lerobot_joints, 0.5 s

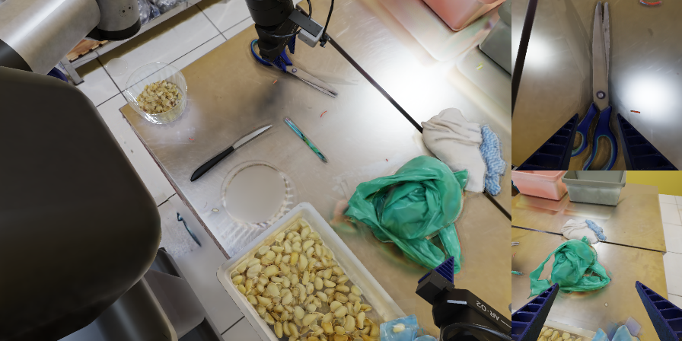R joints -19 -46 -29 -132 -60 92 -83, 439 -315 256, 79 23 -57, 28 -96 1, 103. L joints -73 48 -58 -45 90 67 148, 550 253 31, 21 -25 -94, -92 -38 -10, 51. Camera 166 -143 785, 20 26 -94, 82 -58 1
{"right_j1.pos": -18.5, "right_j2.pos": -45.8, "right_j3.pos": -28.8, "right_j4.pos": -132.4, "right_j5.pos": -59.9, "right_j6.pos": 91.5, "right_j7.pos": -83.0, "right_grip.pos": 100, "left_j1.pos": -72.5, "left_j2.pos": 47.9, "left_j3.pos": -58.2, "left_j4.pos": -45.2, "left_j5.pos": 90.4, "left_j6.pos": 66.7, "left_j7.pos": 148.3, "left_grip.pos": 50}

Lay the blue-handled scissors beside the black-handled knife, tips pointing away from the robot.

{"right_j1.pos": -18.5, "right_j2.pos": -45.8, "right_j3.pos": -28.8, "right_j4.pos": -132.4, "right_j5.pos": -59.9, "right_j6.pos": 91.5, "right_j7.pos": -83.0, "right_grip.pos": 100, "left_j1.pos": -71.8, "left_j2.pos": 46.6, "left_j3.pos": -58.3, "left_j4.pos": -43.0, "left_j5.pos": 90.5, "left_j6.pos": 65.7, "left_j7.pos": 150.1, "left_grip.pos": 0}
